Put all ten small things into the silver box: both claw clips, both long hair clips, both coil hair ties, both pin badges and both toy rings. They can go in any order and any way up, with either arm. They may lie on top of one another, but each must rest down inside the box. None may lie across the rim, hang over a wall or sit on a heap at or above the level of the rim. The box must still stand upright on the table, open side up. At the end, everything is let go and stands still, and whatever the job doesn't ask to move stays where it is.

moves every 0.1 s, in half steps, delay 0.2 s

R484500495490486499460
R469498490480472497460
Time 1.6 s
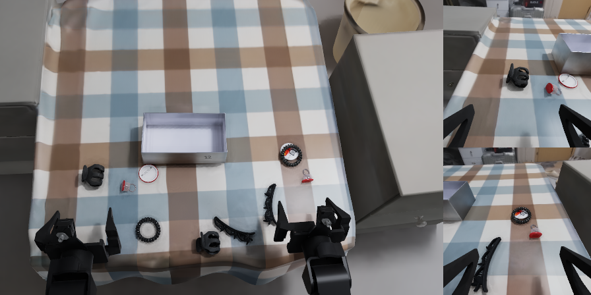C566 R558709313492536593600500509099e579708195 L447710307494535593600497507099e444709186

R463484489474460492460
R453474491473452488479
R449470490475450484500
R445478486473450482500
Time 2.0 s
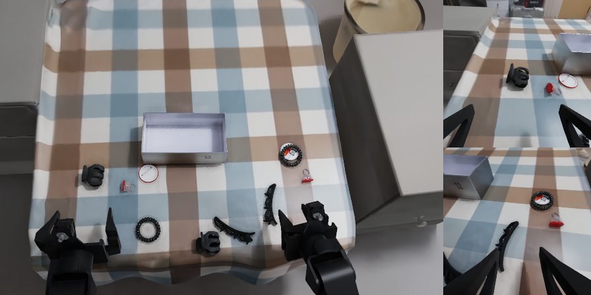C566 R550711309471556577594502534044e586706201 L447710307494535593600497507099e444709186

R447482486473450478500
R447484488476450476500
R449490490476450472500
R451500489474450470500
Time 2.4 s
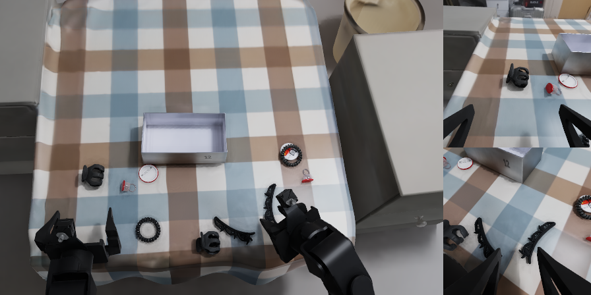C566 R537707305456574550575500566044e594701217 L447710307494535593600497507099e444709186

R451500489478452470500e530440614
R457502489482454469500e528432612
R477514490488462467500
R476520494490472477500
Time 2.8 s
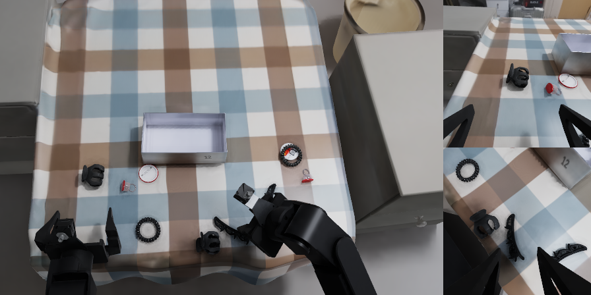C566 R526706301460589522547499588044e597693236 L447710307494535593600497507099e444709186

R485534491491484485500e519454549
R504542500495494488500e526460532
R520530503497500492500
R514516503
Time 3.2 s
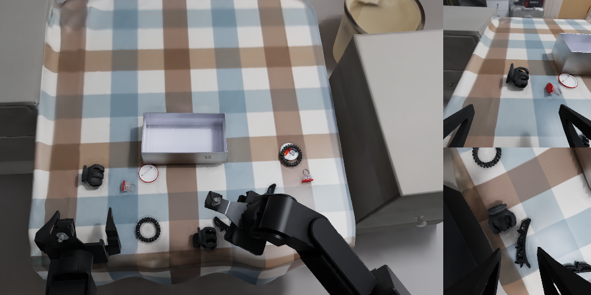C566 R521710300466593514534499594044e599685248 L447710307494535593600497507099e444709186

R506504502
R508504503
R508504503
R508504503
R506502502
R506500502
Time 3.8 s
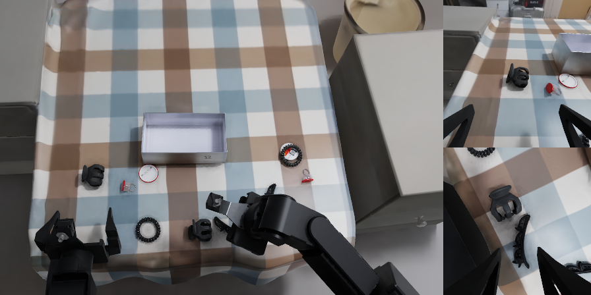C566 R522712300467593512534500594044e601683249 L447710307494535593600497507099e444709186

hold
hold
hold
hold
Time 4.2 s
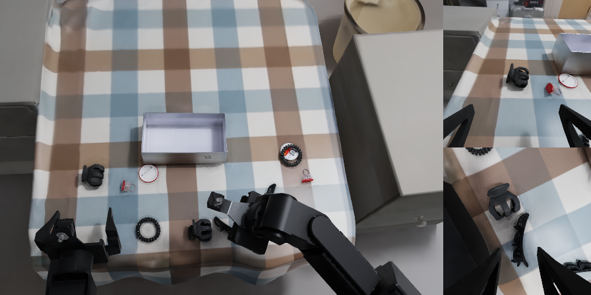C566 R523712300467594513534500594044e601683249 L447710307494535593600497507099e444709186

hold
R500532498
R500562498
R505576492e508496499
R503572484494500496500e510492501
R509544491498498494500
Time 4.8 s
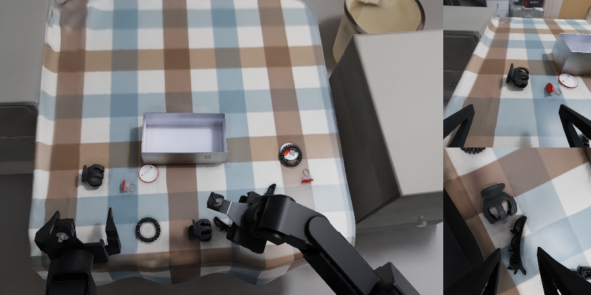C566 R521720300465593513535500594044e602683249 L447710307494535593600497507099e444709186

R506518504
R504506504
R504506504e505488510
R504506504e507484513
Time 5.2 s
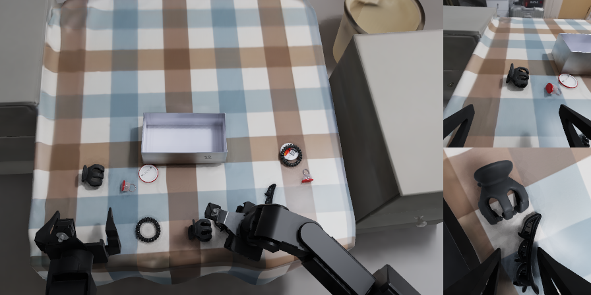C566 R522725298467594511534501594044e603682249 L447710307494535593600497507099e444709186

R508506503
R504506498500500498460
R504506498498500498460
R502504498500500500471
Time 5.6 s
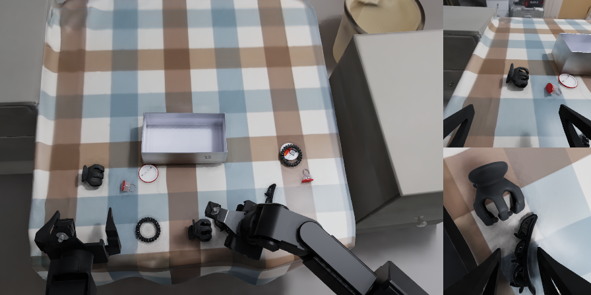C566 R522725299467594512534499594024e604680250 L447710307494535593600497507099e444709186

R502504500500500500482e507486511
R502486500500502500482e511478515
R504468498500500496482
R498436498
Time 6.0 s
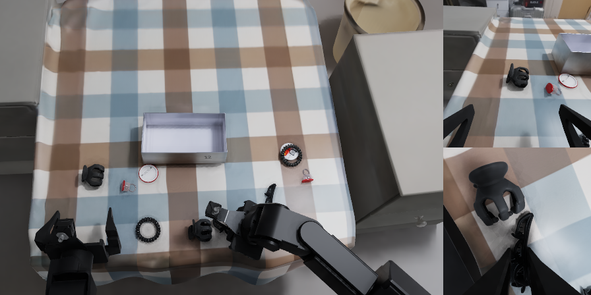C566 R523725300467594512535500594019e604678251 L447710307494535593600497507099e444709186

R488410497504496504490
R486430501506496506490
R492464503508498505490e509478513
R496490498e507484509
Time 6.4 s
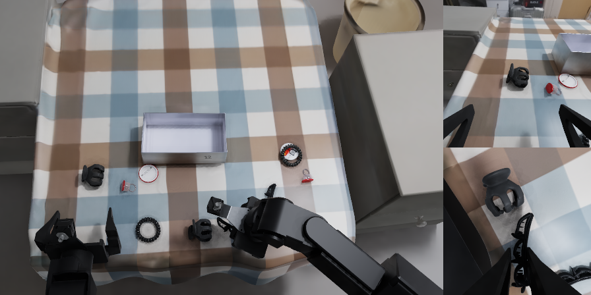C566 R523715299469594511535500594019e606675254 L447710307494535593600497507099e444709186

R496492496
R490490495
R488492493
R490494495
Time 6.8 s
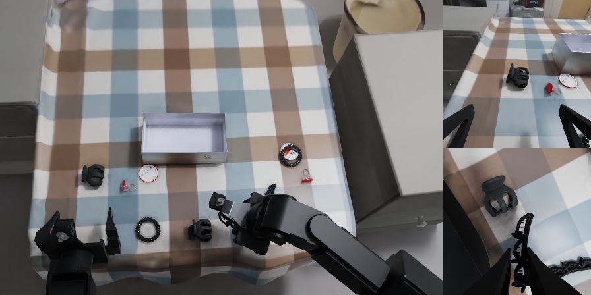C566 R524714300469594512536499593019e607673255 L447710307494535593600497507099e444709186

R494496498
R496496500
hold
hold
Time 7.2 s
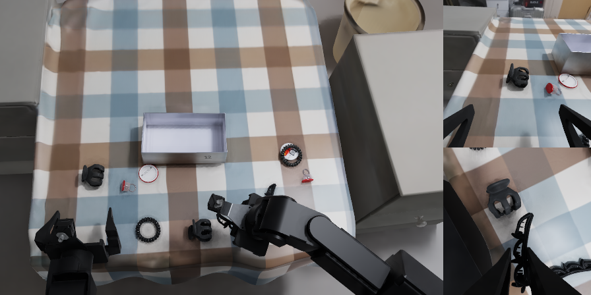C566 R523713299468594513535499594019e607673255 L447710307494535593600497507099e444709186

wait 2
R498470500
R500438500
R490428523506496500490e503448542
R487440545508494499490e496434556
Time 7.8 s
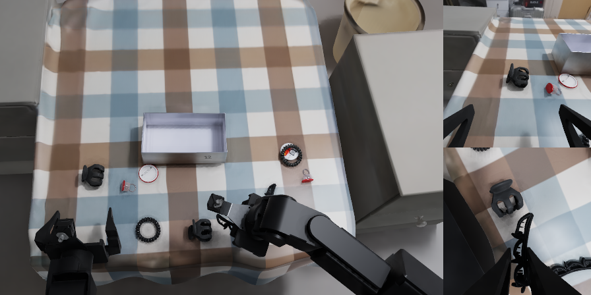C566 R522709298469594510534501594019e607670258 L447710307494535593600497507099e444709186

R486474583509490489490
R476502609507490486490
R459518629505492484490
R449510633509488487490e400432583
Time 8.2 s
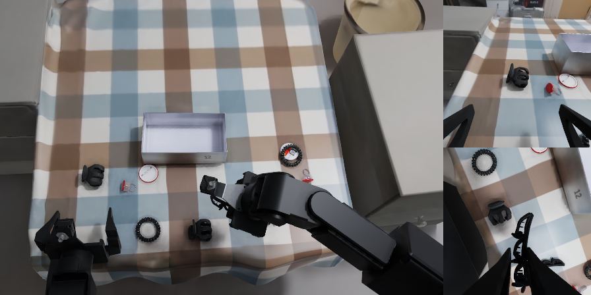C566 R518700311470594514526494596019e601659269 L447710307494535593600497507099e444709186

R460510638509490485490e396422577
R478512643509492481490
R475518629507496486490
R474520614507496486490
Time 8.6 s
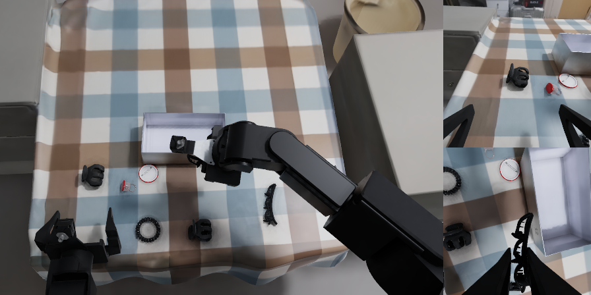C566 R507699335474595518511484598019e582647282 L447710307494535593600497507099e444709186

R488536583505500488490
R502554558501504490490
R518586527497504492490
R523602512497508492490
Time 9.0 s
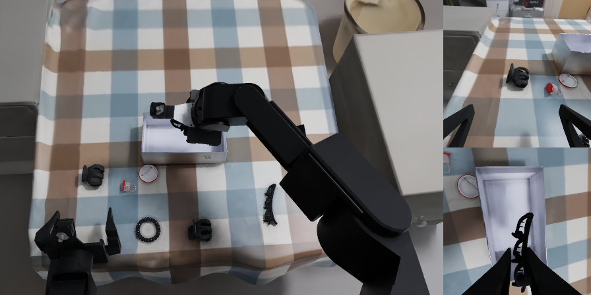C566 R499703351475594522504478598019e562638288 L447710307494535593600497507099e444709186

R520586499496506494490
R515572493496504494490
R510540495498502494490
R506520496498502496490
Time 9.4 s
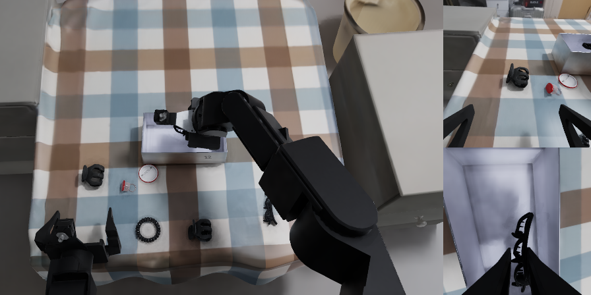C566 R501717353477595522505479598019e553638288 L447710307494535593600497507099e444709186

R506512496
R506514496
R504514496498502496514
R504512496498502496510
R502512494498500498509
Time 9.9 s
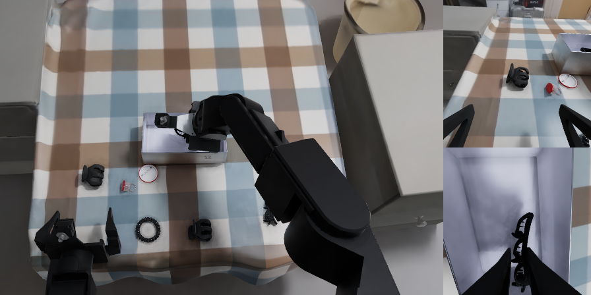C566 R502718353478595522506479598019e551639288 L447710307494535593600497507099e444709186

R500508496
R502504498
hold
hold
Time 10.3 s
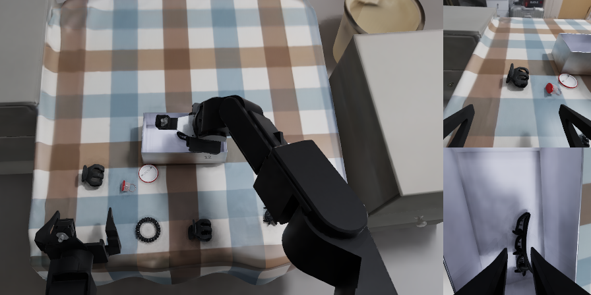C566 R502720353479596521506480598028e550640287 L447710307494535593600497507099e444709186

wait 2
R498464500
R498428500
R503402488499514510500
R533394486501532508500
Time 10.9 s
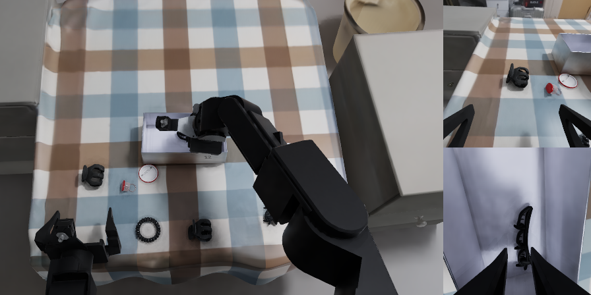C566 R502714351484597519508482598028e558641287 L447710307494535593600497507099e444709186

R553428464499544510517
R552470437495554512517
R545490423493554514510
R549488425495554514500
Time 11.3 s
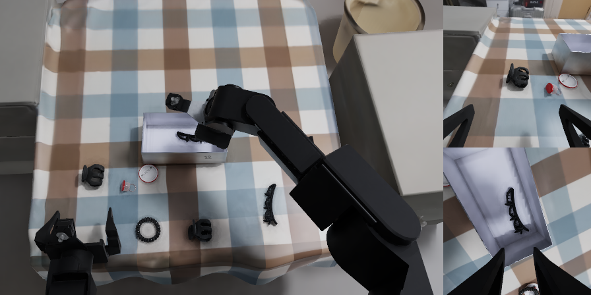C566 R512703347490597523541483589043e575647284 L447710307494535593600497507099e444709186

R557484434497558512500
R561488436499558512500
R563500436499560512500e567522461
R565506436499560510500e563512464
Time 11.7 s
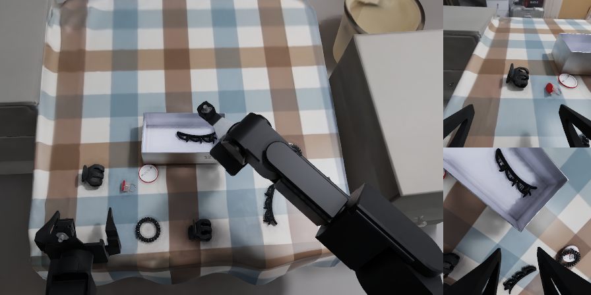C566 R523703333494597522578490562043e589659275 L447710307494535593600497507099e444709186

R571518437500558506500
R563532432501558508500
R552544437499548510500e539524461
R549536455501540508500e536508472
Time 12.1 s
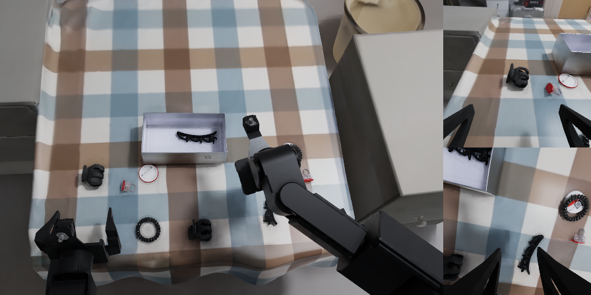C566 R536708321499597524598497520043e598664268 L447710307494535593600497507099e444709186

R538528479502522500500
R517534487
R509524493
R508508499e506488504
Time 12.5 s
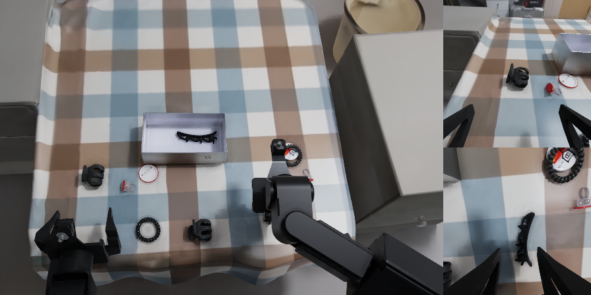C566 R541716316499597525600500502043e602668263 L447710307494535593600497507099e444709186

R510498505e507482509
R510492505
R514492507
R514494507
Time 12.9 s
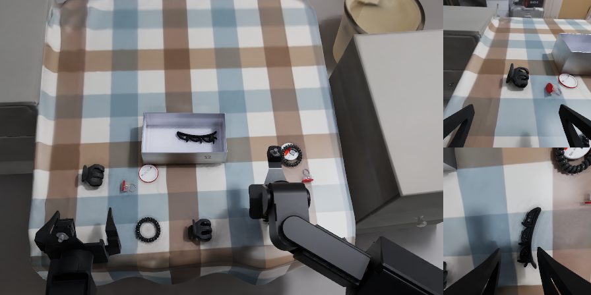C566 R540717314498597524600501503043e602669263 L447710307494535593600497507099e444709186

R514494507
R510494505
R504498502
hold
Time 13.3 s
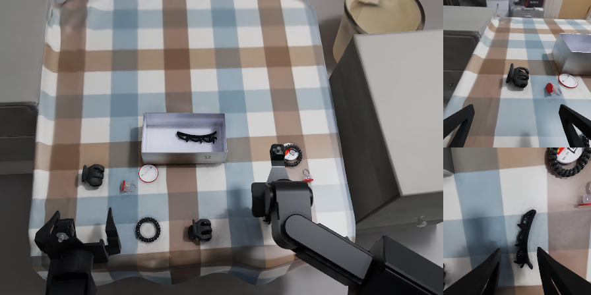C566 R542716316499597525600500502043e602668263 L447710307494535593600497507099e444709186

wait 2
R500520500498504500500
R502542500498508500500
R500552496496510500500
R495556488494508502500e486516497
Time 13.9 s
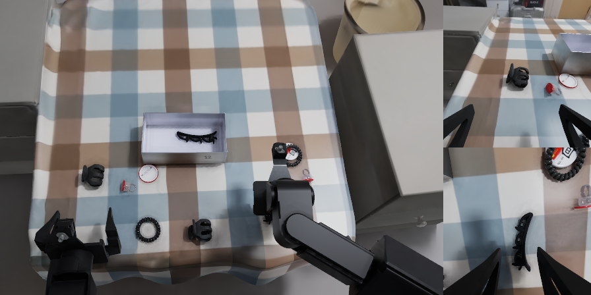C566 R545719317502596527600499499043e602669262 L447710307494535593600497507099e444709186

R484534493e488504505
R492516499
R492506501
R490508499
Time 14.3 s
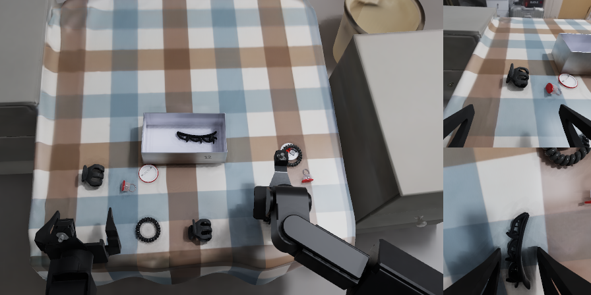C566 R545725316501597525600500496043e602670262 L447710307494535593600497507099e444709186

R490506497
R488506497
R488506497498498502460e495492510
R488506497498498502460e495492510
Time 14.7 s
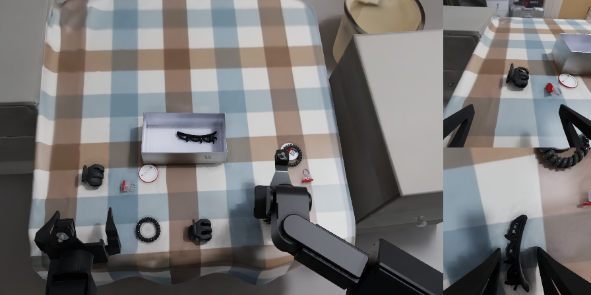C566 R545725316502597526600499495043e602670262 L447710307494535593600497507099e444709186

R492506495498498498471
R496508496500500500484
R496488498500500500484
R498470496498500500484
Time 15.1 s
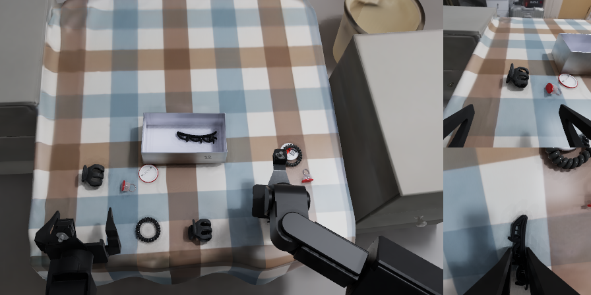C566 R543725316501597525600500496018e601668263 L447710307494535593600497507099e444709186

R498436500
R499408508506498500490
R501424514510498501490e518442527
R509464511508498501490e517462513
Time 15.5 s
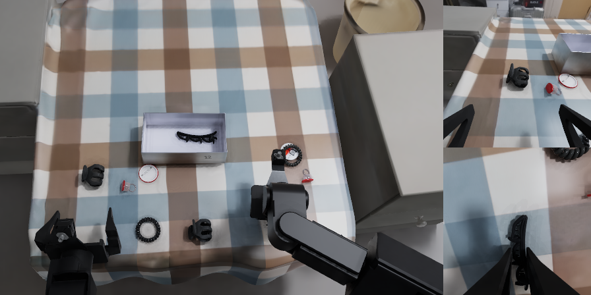C566 R542718315501598522600500495018e601665265 L447710307494535593600497507099e444709186

R512494497
R510498495
R510496495
R510498497
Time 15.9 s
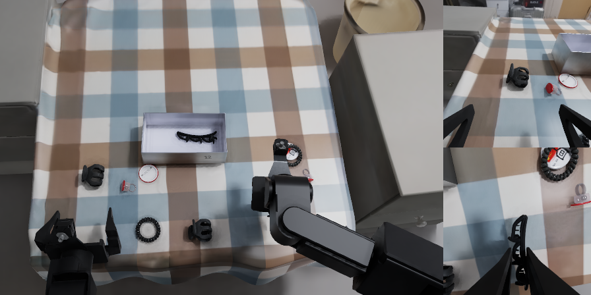C566 R542713316501597525600500496018e602660268 L447710307494535593600497507099e444709186

R508498499
R504496500
hold
hold
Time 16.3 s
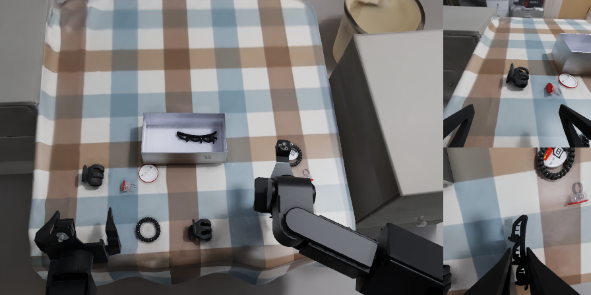C566 R543713316501597525600500496018e603660268 L447710307494535593600497507099e444709186

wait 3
R473480518504484500490
R445462536508468501490
R418438560514456503490
R397430569516448503490
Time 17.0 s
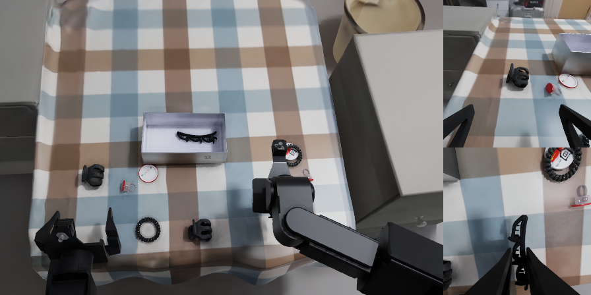C566 R540710318498596527600500508018e602657270 L447710307494535593600497507099e444709186

R383450572518444505490e440458550
R382472576518442507490e437466544
R392494579516442507490
R392506583511444509490
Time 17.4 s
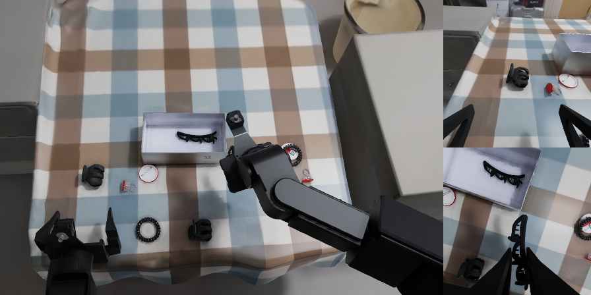C566 R517698331479591535586500550018e593649278 L447710307494535593600497507099e444709186

R398508585509448509490
R402506585509450509490
R427516573508464507490
R450530563504476504490
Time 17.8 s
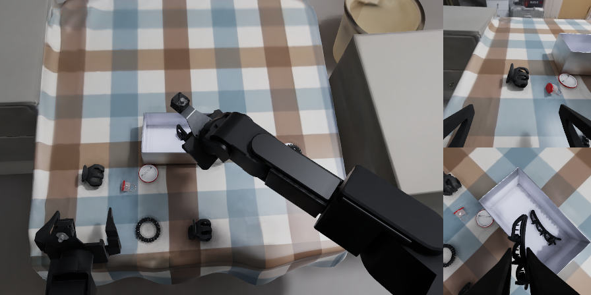C566 R494698343455585528554501584018e578644284 L447710307494535593600497507099e444709186

R479566541500490500490
R502590528500504494490
R509582511498504494490
R506574496496502494490
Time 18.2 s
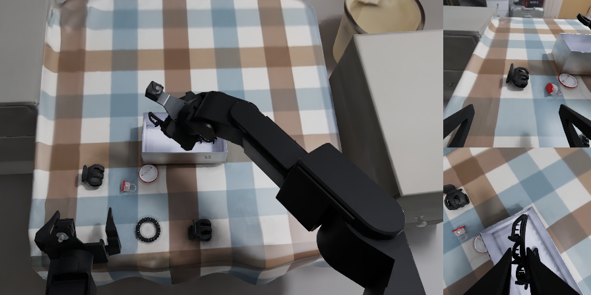C566 R486705352448582525543500590018e563642287 L447710307494535593600497507099e444709186

R496540496e474522494
R490516495
R484506495
R486506495
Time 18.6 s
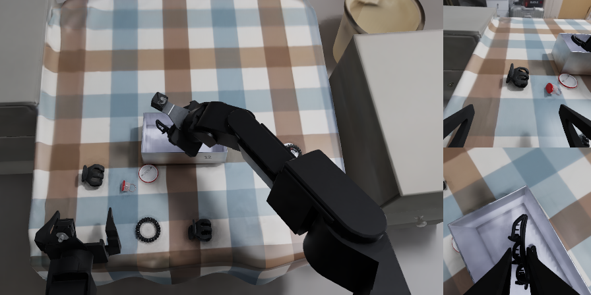C566 R488714352451584525544499590018e559645287 L447710307494535593600497507099e444709186

R486504495498500502514
R486504495498500502510
R488506495498500500508
R496506496
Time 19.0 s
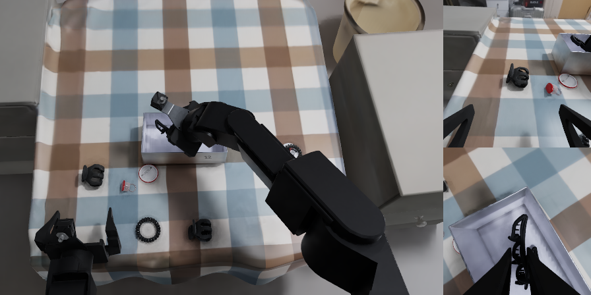C566 R487714352451584524544500590026e558645286 L447710307494535593600497507099e444709186

R502504498
hold
hold
hold
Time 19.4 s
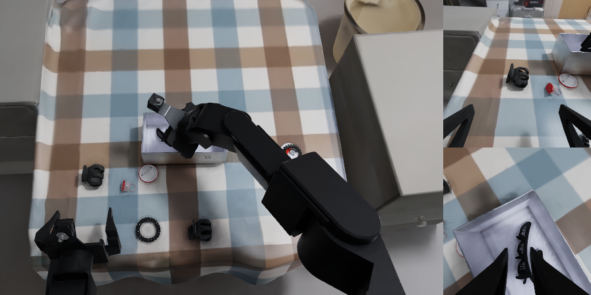C566 R486715351451584524544500590026e559645286 L447710307494535593600497507099e444709186

hold
R504466500
R504430500
R524416498502508504540
R556416506502518500540
R599452493498530498537
R621476488496540494517
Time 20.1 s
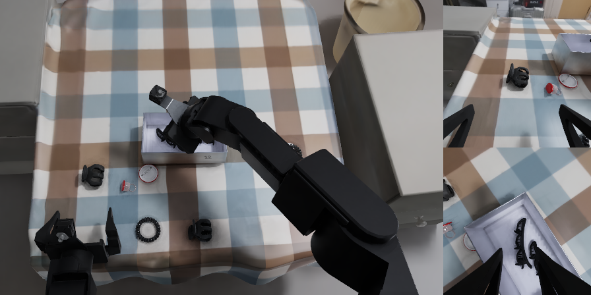C566 R493705351456586526552500586059e569645286 L447710307494535593600497507099e444709186

R628500473492540495507
R624512471492540495500e597542455
R622518472490540497500e584542452
R620522478492540499500
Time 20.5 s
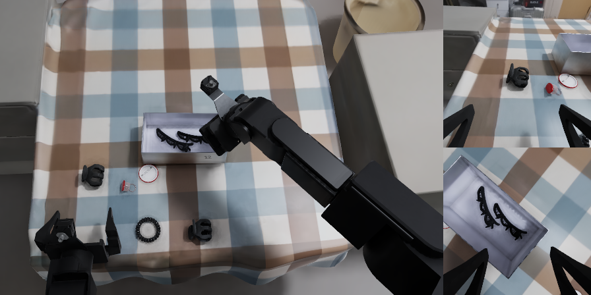C566 R520703350473590535577498564075e588648280 L447710307494535593600497507099e444709186

R627524483490542497500
R631522485490542495500
R607526485492536497500
R585530486492528499500
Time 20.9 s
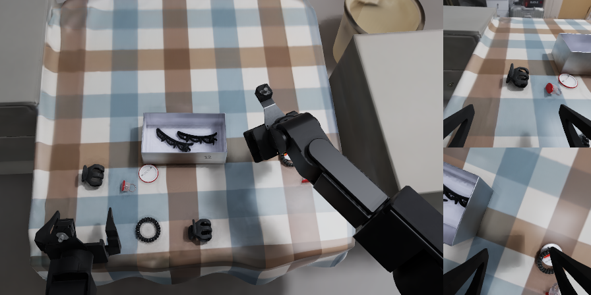C566 R546709348487593536593499537075e601653273 L447710307494535593600497507099e444709186

R543534489494514502500
R520538495498506502500e499526486
R510526499e497520492
R510518499
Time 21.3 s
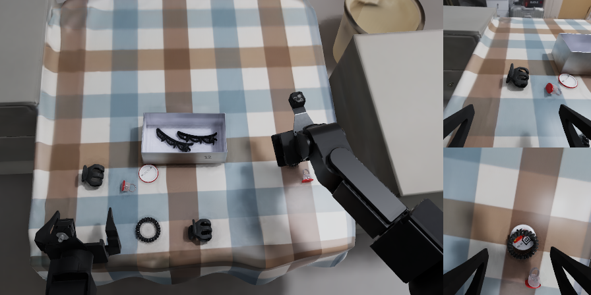C566 R556714346491594534596499526075e606655268 L447710307494535593600497507099e444709186

R496502502
R494498502
R494498502
R494498502
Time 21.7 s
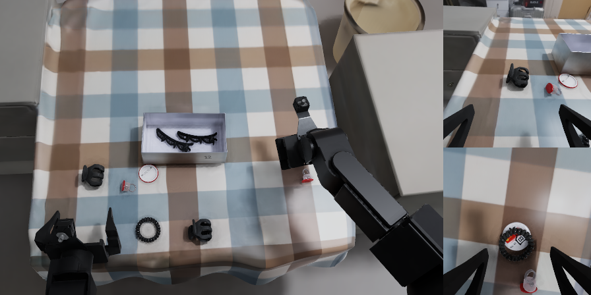C566 R558717345492594534597499524075e606657267 L447710307494535593600497507099e444709186

R494498502
R494498502
R494498502
R498496502
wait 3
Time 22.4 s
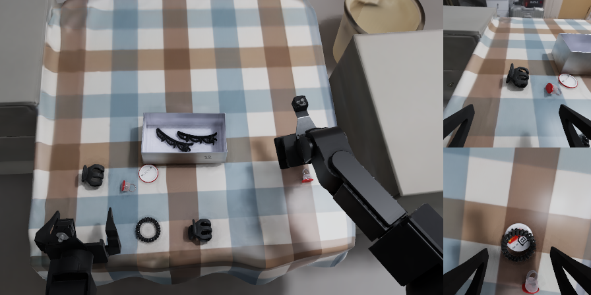C566 R558717346492594534597500525075e606657268 L447710307494535593600497507099e444709186

hold
R500520500
R500542500
R500550496
R499552488
R501538488
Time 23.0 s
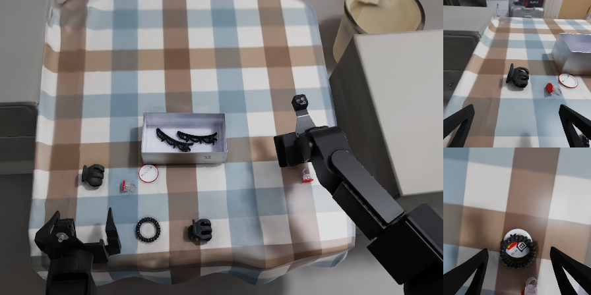C566 R557720347491593536597500524075e605658268 L447710307494535593600497507099e444709186

R503528490
R501520492
R501518492
R499516490
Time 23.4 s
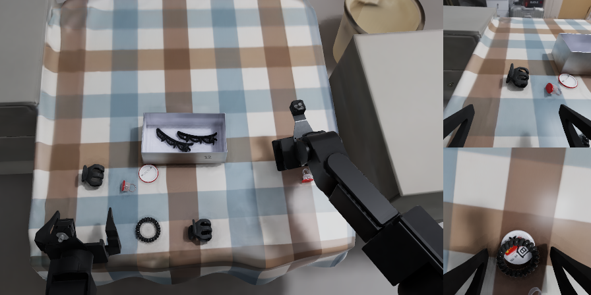C566 R558723347491593535597500524075e604659268 L447710307494535593600497507099e444709186

R499516490
R499516490
R499514490
R499512492498498498460
